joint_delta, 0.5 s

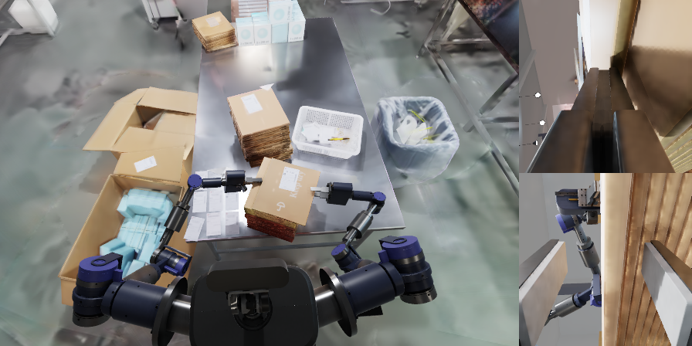R joints 118 -94 -20 -70 55 125 -11, 475 -291 246, 18 98 -1, -5 -1 -100, 40. L joints 54 97 -81 -67 -70 61 159, 551 -40 256, 11 -97 -21, -2 21 -98, 0. Camera -120 -28 1433, 52 -1 -86, -6 -100 -2

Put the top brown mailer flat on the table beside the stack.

R500500500500500500500480 L499497501495502504494500
